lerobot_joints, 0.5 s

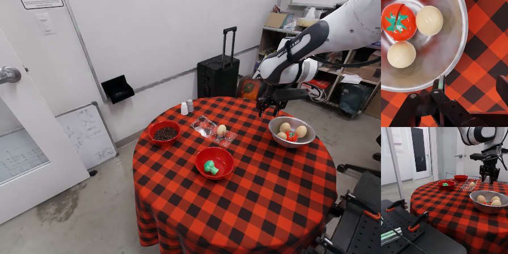R joints -1 33 -24 -108 22 139 -3, 594 -243 121, 4 3 -100, 56 83 5, 64. Camera 295 494 651, 59 -51 -63, -67 -74 -4
{"j1.pos": -1.1, "j2.pos": 33.2, "j3.pos": -23.8, "j4.pos": -107.8, "j5.pos": 21.7, "j6.pos": 138.7, "j7.pos": -3.0, "grip.pos": 76}

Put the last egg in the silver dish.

{"j1.pos": 6.8, "j2.pos": 45.8, "j3.pos": -22.0, "j4.pos": -87.9, "j5.pos": 19.1, "j6.pos": 129.9, "j7.pos": 14.4, "grip.pos": 76}
